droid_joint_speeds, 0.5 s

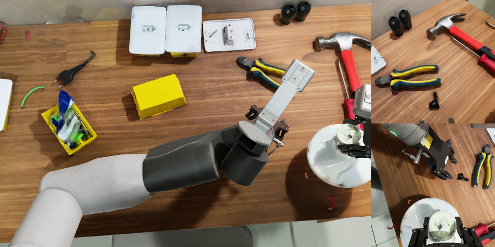R joints 97 93 -96 -108 34 26 75, 344 -307 173, 13 48 -87, 97 -26 0, 42. L joints -47 -3 71 -89 -99 46 73, 410 -185 61, 48 -32 -82, -56 -83 0, 41. Camera 133 -10 952, 28 1 -96, 3 -100 0

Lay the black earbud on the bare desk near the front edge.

[0.00, 0.00, 0.00, 0.00, 0.00, 0.00, 0.00, 1.00, -0.13, -0.09, 0.18, 0.42, 0.18, -0.16, -0.44, 0.49]
